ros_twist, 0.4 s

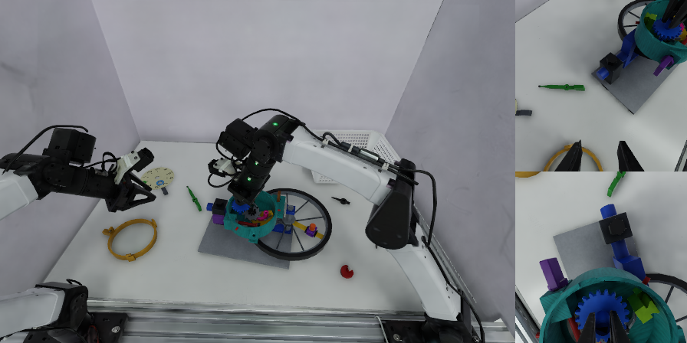R 264 51 182, 17 30 -94, 89 -46 2, 12. L 248 282 211, 44 -60 -67, -81 -59 -1, 25. Camera -174 11 666, 75 0 -66, 2 -100 2

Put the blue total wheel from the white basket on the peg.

right_twist: {linear: {x: -0.001, y: 0.001, z: -0.005}, angular: {x: 0.00, y: 0.00, z: 0.00}}
right_gripper: {position: 0.000}
left_twist: {linear: {x: 0.000, y: 0.000, z: 0.000}, angular: {x: 0.00, y: 0.00, z: 0.00}}
left_gripper: {position: 0.024}
